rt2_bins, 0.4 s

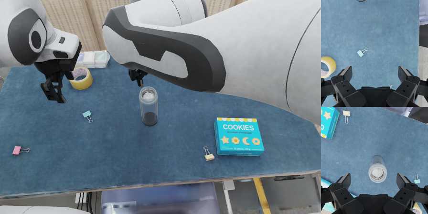R 412 32 314, 2 -1 -100, -41 91 -2, 85. L 391 306 280, -1 0 -100, -100 0 1, 85. Camera -1 4 800, 55 2 -84, 4 -100 0

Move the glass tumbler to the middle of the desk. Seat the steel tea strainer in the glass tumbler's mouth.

0 128 128 128 128 129 128 0 128 128 128 128 128 128 1
